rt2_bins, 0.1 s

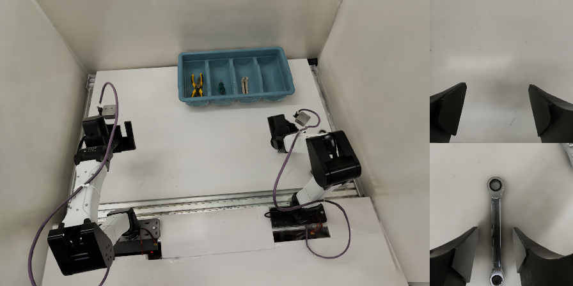R 318 -341 21, 51 -57 -64, -72 -69 3, 45. L 296 327 164, 73 2 -68, 2 -100 0, 84. Camera -179 10 979, 47 -3 -88, -9 -100 -1

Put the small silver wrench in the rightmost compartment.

0 128 128 128 128 128 128 121 128 128 128 128 128 128 0
